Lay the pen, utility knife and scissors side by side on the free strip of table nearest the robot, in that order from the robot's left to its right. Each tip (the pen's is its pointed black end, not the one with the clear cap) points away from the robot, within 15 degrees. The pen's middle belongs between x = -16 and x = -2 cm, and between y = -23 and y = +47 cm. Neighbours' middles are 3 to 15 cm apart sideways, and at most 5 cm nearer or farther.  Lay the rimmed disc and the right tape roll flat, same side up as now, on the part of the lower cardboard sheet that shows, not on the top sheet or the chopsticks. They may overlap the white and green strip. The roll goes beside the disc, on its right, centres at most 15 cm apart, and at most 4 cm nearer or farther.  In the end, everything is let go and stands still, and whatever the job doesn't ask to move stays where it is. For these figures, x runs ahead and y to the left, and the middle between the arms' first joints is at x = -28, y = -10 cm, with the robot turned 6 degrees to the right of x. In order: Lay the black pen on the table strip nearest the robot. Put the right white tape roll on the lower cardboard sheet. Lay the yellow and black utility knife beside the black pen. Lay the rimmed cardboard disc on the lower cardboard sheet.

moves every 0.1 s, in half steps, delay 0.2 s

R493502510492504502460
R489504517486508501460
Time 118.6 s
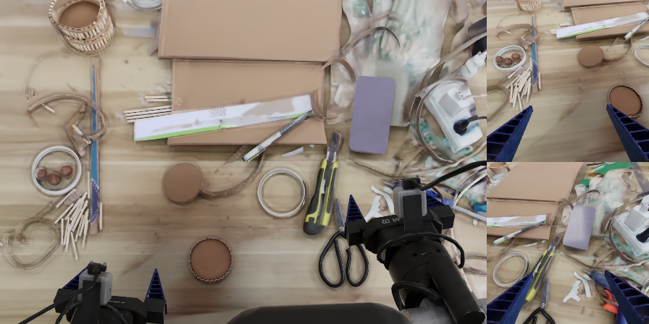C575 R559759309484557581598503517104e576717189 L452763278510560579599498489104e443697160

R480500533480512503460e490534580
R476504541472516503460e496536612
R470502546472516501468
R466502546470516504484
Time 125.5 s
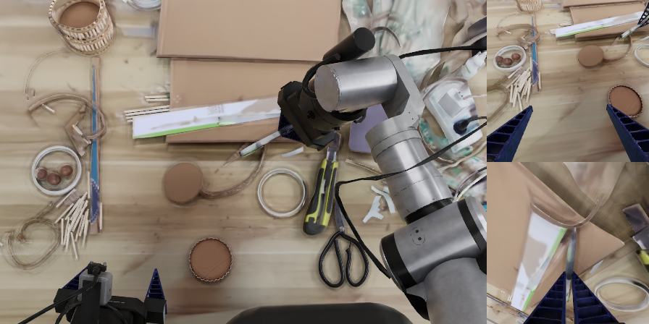C575 R520780341471595511556526422010e562696277 L452763278510560579599498489104e443697160

hold
hold
hold
R500478494500494498490
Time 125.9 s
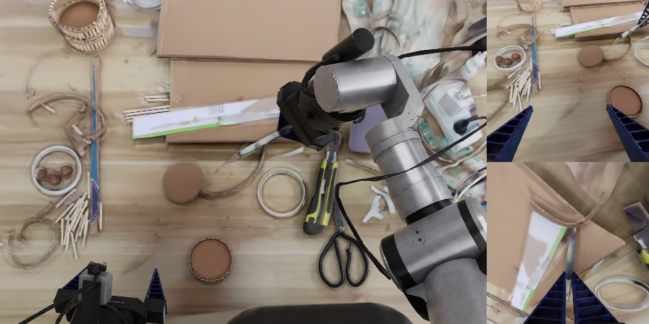C575 R519780341471595511556526422010e563697277 L452763278510560579599498489104e443697160

R499456486498490498490
R491460474500478496490
R488474455500468494490
R485488439498466494490
R485494435498466494490
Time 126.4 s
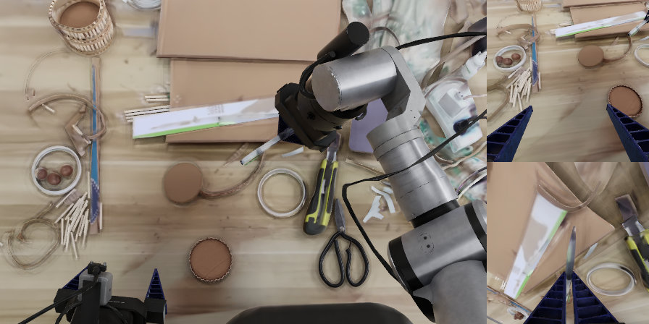C575 R519774336473596506566523429010e565698276 L452763278510560579599498489104e443697160

R488498457498478496490
R488498457500480496490e516502497
R485498439498472494490e520506495
R492502456500478494490
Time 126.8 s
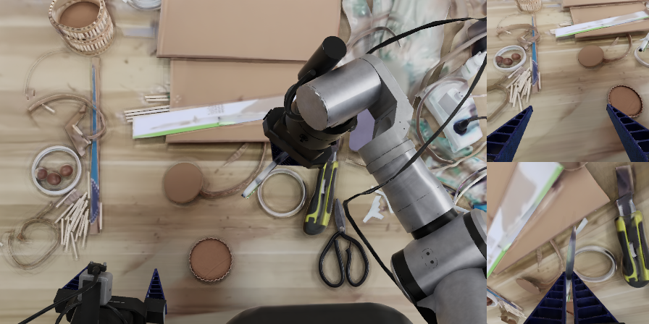C575 R516773324476597499580519443010e567701273 L452763278510560579599498489104e443697160

R490498457500478496490
R489498441498470494490
R488500455498478496490
R484498453498478496490e508494504
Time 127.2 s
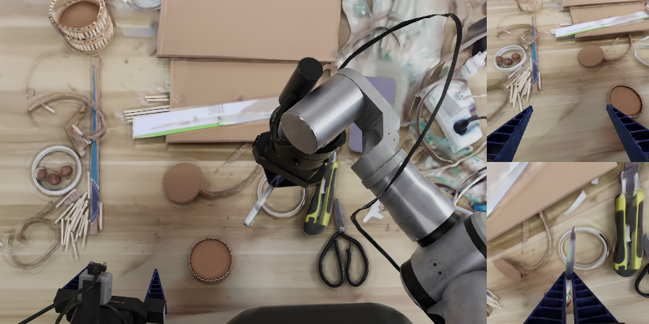C575 R515773313481598494590514458010e569702272 L452763278510560579599498489104e443697160

R485498439498470494490e510492507
R490498459500478496490
R490498457500478496490
R487498441498470494490
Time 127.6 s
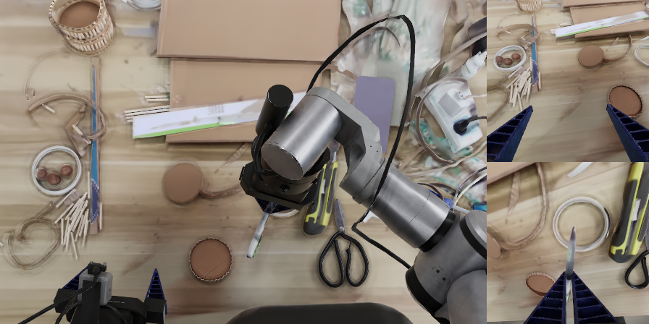C575 R512773302487599489596510474010e570702272 L452763278510560579599498489104e443697160

R486498453498478496490e501488510
R486498453498478496490e501482516
R493498448500470492490
R488498455500478496490
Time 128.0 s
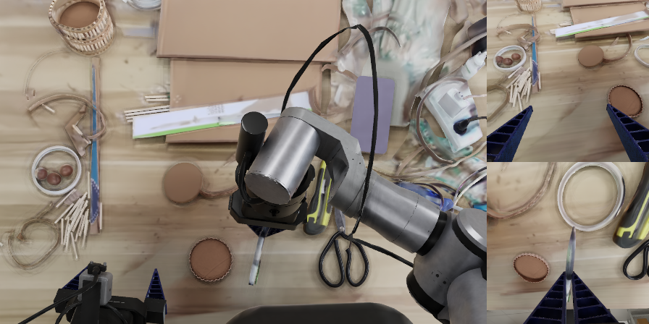C575 R510773292492599486599507490010e569702272 L452763278510560579599498489104e443697160

R486506461500476498490
R488514455498470494490e479484515
R488508465498480496490e485476521
R497518486500490498490
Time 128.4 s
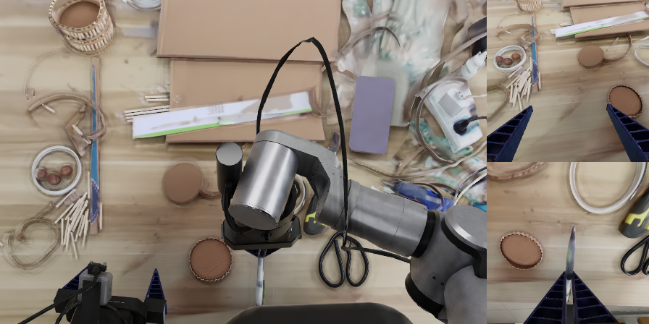C575 R509774284498599485600503506010e568702273 L452763278510560579599498489104e443697160

R499530488500490498490
R495530484500492498490
R493524486500494500490e490494503
R496520492e494490508
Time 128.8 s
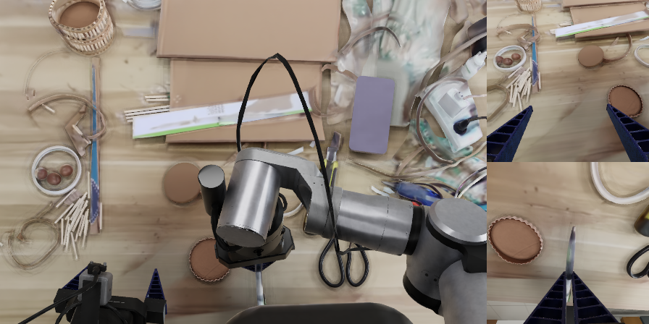C575 R508778278502599483598501517010e565700275 L452763278510560579599498489104e443697160

R502516502500496498490
R502512502
R496510500
R496510500
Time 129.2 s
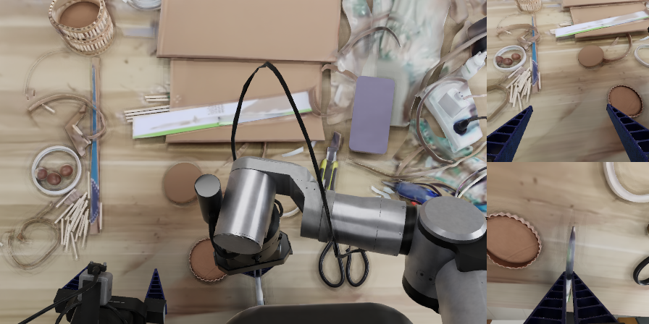C575 R508783276504598483598500521010e563699275 L452763278510560579599498489104e443697160

R496512498
R496512498500498500490
R496508498
R498504500
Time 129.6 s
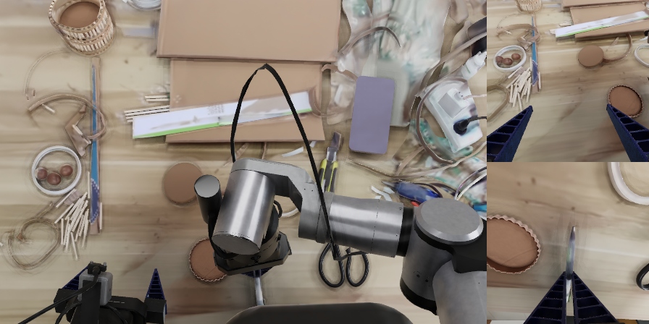C575 R507785276504598483598500521010e563700275 L452763278510560579599498489104e443697160

Re500492506
Re500492506
hold
hold
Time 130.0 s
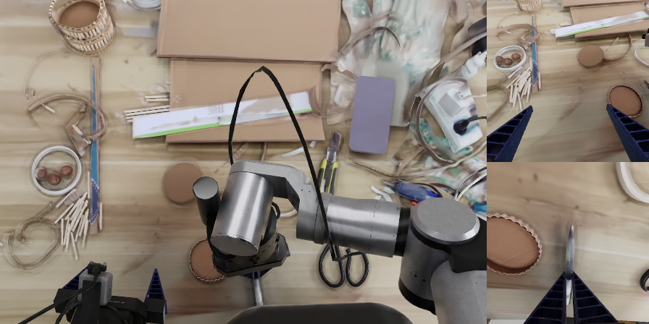C575 R507786276504598483598500522010e562699275 L452763278510560579599498489104e443697160

hold
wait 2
R500500500500498500514
R500500500500498500514
R498498500500500500511
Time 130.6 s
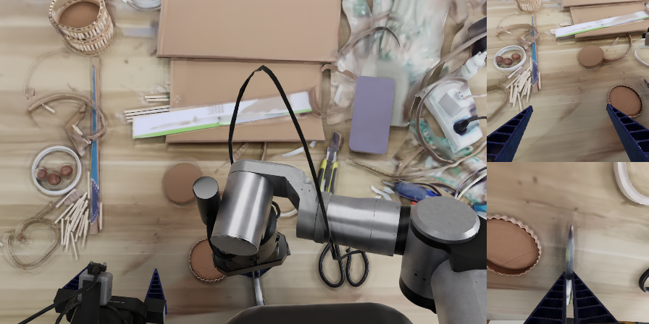C575 R507786276504598483598500522011e562699275 L452763278510560579599498489104e443697160

R498498498
hold
hold
hold
